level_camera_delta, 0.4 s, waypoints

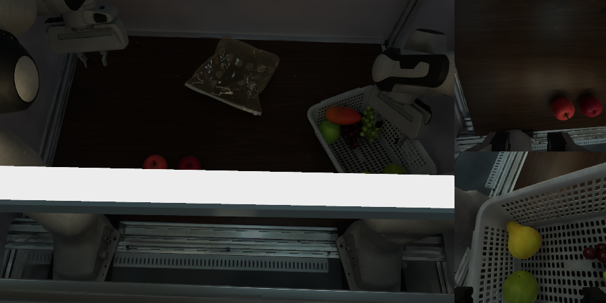R 467 966 551, -10 87 -48, -33 42 84, 78. L -338 878 708, 11 88 -46, 99 -12 1, 27. Camera 1150, 2 89 45, 100 -2 0

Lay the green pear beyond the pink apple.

R567555486495502495500 L500500500500500500501
